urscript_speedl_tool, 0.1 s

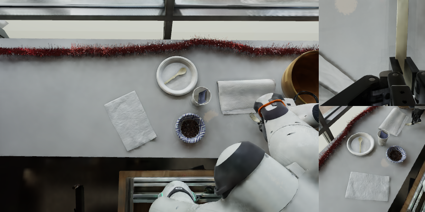R 513 901 86, 0 100 2, -69 1 -72, 10. Camera 940, 0 98 19, 100 0 0

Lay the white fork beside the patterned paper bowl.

speedl(in_tool([-0.088, 0.151, -0.102, 0.01, 0.02, 0.39]), a=5)
rq_move(255)
